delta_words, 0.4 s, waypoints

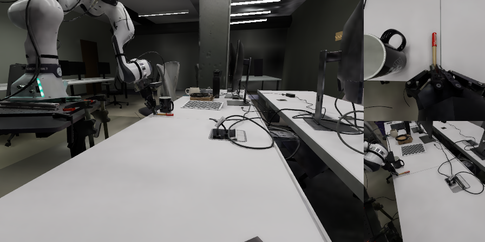R -169 269 1234, 39 92 -9, -23 0 -97, 10. Camera 288, 0 25 97, 100 1 0

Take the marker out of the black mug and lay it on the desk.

R left 2 near 2 tipaway 0 close 10
